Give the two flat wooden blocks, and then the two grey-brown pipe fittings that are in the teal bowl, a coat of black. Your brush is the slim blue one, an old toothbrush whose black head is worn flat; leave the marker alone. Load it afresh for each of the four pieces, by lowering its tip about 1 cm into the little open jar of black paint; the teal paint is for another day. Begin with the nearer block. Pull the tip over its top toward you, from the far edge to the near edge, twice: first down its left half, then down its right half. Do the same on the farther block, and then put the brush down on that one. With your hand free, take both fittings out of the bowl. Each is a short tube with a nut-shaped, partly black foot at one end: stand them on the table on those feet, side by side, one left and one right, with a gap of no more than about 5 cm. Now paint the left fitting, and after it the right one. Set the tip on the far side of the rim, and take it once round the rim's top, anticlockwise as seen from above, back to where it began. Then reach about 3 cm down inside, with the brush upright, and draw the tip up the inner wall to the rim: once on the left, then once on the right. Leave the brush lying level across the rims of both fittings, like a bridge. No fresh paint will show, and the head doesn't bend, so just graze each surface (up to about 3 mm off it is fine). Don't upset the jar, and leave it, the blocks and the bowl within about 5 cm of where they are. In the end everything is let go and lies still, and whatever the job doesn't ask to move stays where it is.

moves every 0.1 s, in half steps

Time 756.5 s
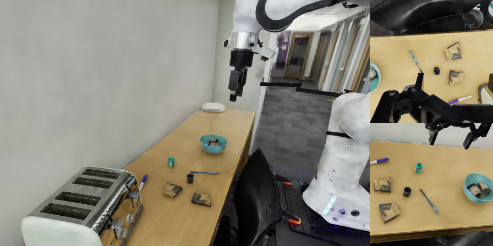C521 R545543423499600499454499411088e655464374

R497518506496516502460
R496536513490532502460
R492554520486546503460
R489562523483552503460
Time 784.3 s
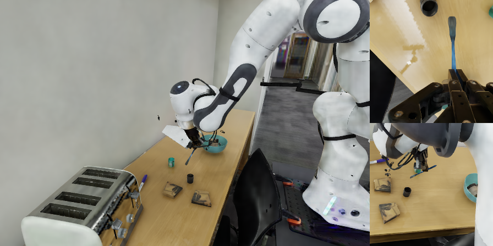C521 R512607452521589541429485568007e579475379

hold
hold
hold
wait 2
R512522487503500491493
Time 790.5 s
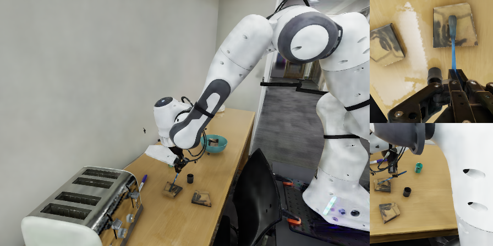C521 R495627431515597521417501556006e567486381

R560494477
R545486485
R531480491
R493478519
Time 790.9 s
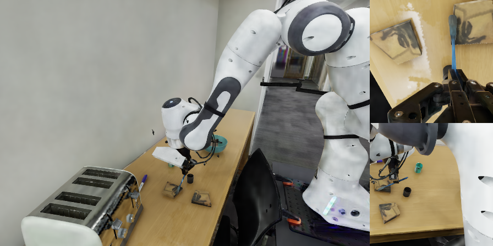C521 R501626428516597521417502556006e570482380

R459478543501502499493
R449484551
R432496563
R421510566500500492493
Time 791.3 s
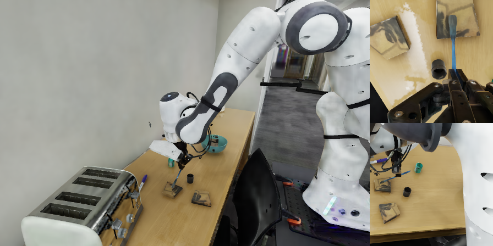C521 R496622434514597521418499557006e570483382

R428520553500498489493
R421528554498498487493
R417534556497498489493
R430530544496498490493
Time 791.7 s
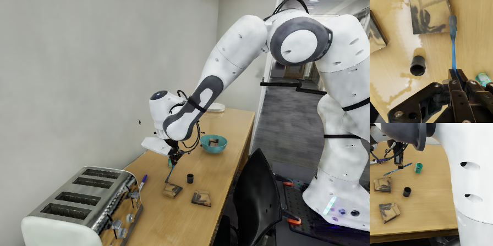C521 R488623441516596522418501557006e564488385

R464526524497498494493
R497520500497498497493
R525516485499498499493
R539512482499498501493
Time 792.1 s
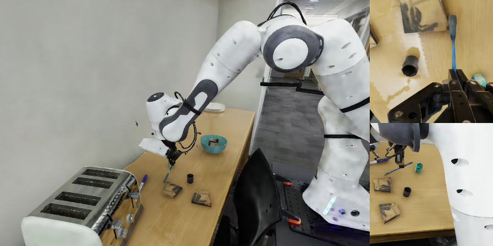C521 R487625443517596522418501557006e562491386

R555506477
R569496477
R573494473
R574494471
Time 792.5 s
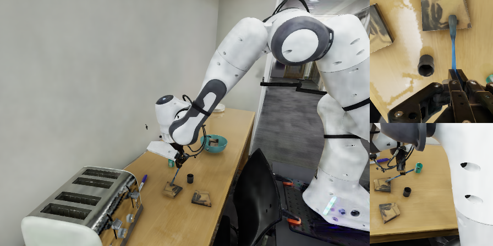C521 R496627440516596521417501556006e565487385

R574492468
R576492470
R556482479496498504493
R535474486490496507493
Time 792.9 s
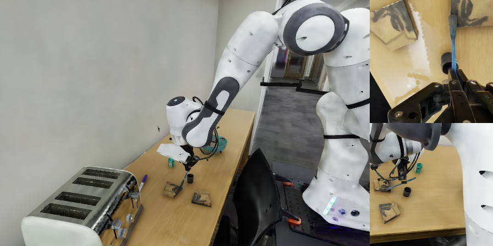C521 R505627435515597520417501556006e570482384

R504480498478492512493
R480490506468486516493
R466502509459482519493
R464510512461482518493
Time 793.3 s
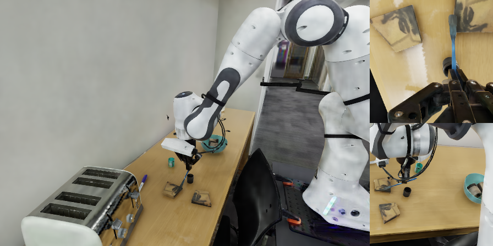C521 R505626435508599507414503551006e574479390

R462512511465484516493
R458510504472486515493
R456510500476488513493
R456512497479488510493
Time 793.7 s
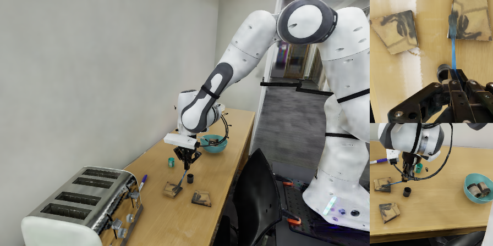C521 R503626436501600494411504545007e575479399

R458516498479490510493
R459520500479490508493
R468520502482492505493
R473518502487494502493
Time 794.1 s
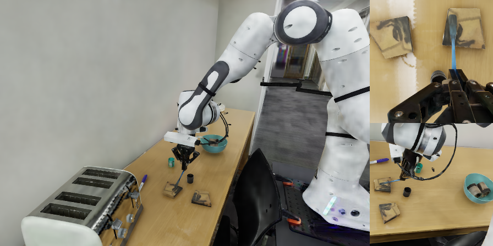C521 R500627436497599488409502541007e575480403

R477516501490496499493
R480512498490498499493
R482512496491498497493
R483510498491498497493
